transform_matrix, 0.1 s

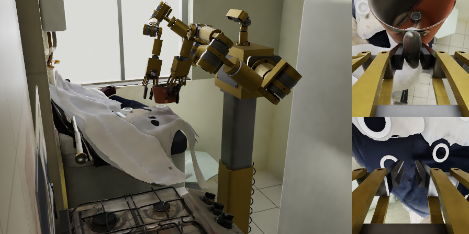R 404 -265 248, 24 9 -97, 97 -8 23, 23. L 341 1 334, 8 -44 -90, -99 -17 0, 25. Camera 936 1678 854, -32 -88 -34, -94 34 0
right matrix: 0.051 0.970 0.239 0.404 0.993 -0.075 0.092 -0.265 0.107 0.233 -0.967 0.248; gripper: 0.023
left matrix: 0.153 -0.985 0.076 0.341 -0.882 -0.171 -0.439 0.001 0.445 0.000 -0.895 0.334; gripper: 0.025

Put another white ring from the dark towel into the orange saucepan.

right matrix: -0.135 0.962 0.236 0.382 0.986 0.107 0.126 -0.277 0.096 0.250 -0.963 0.215; gripper: 0.025
left matrix: 0.152 -0.985 0.077 0.341 -0.882 -0.170 -0.440 0.001 0.447 -0.001 -0.895 0.334; gripper: 0.000
